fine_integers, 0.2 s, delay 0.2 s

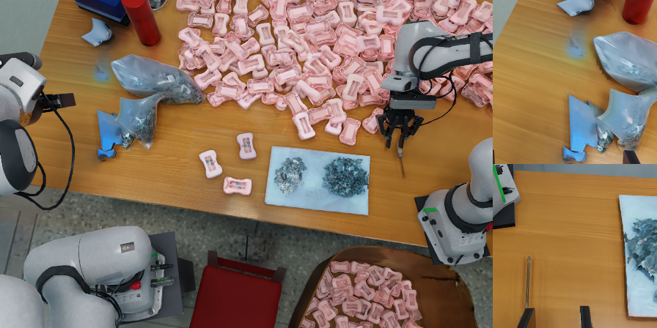R 224 -354 52, -76 14 -64, 18 98 0, 35. L 345 531 388, 48 1 -88, 0 -100 -2, 90. Camera -94 159 1179, 28 -5 -96, -16 -99 0
22429,-35430,5198,-2012,-22540,-1005,3545,34470,53109,38835,-30315,96,-7693,8960

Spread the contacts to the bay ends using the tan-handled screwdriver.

21907,-38237,3969,-994,-22678,-499,3606,34470,53110,38836,-30314,97,-7693,8960
